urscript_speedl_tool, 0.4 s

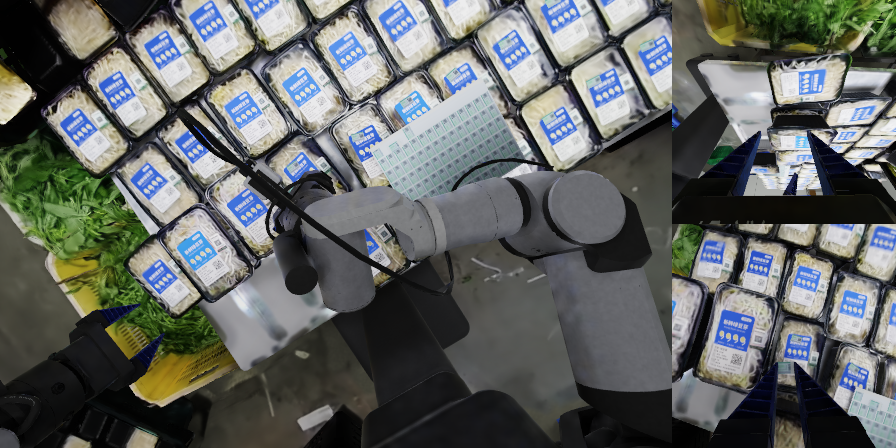R -79 647 -13, -35 90 26, 60 0 80, 24. L -353 612 -260, 23 96 17, -57 0 82, 70. Camera 828, 0 99 -12, 100 0 0

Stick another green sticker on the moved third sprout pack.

speedl(in_tool([0.052, -0.104, 0.026, 0.08, 0.00, -0.16]), a=5) # right
rq_move(212) # right
speedl(in_tool([0.000, 0.000, 0.000, 0.00, 0.00, 0.00]), a=5) # left
rq_move(84) # left
